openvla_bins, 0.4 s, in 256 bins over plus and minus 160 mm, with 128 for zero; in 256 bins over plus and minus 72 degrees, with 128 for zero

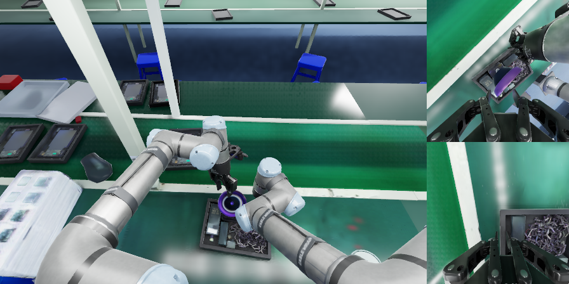R 202 286 947, 2 65 76, -16 76 -64, 23. L 45 199 835, 14 85 52, 67 30 -68, 57. Camera 965, -2 -64 -76

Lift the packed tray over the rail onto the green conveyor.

128 128 128 128 128 128 65 95 190 129 147 83 102 96
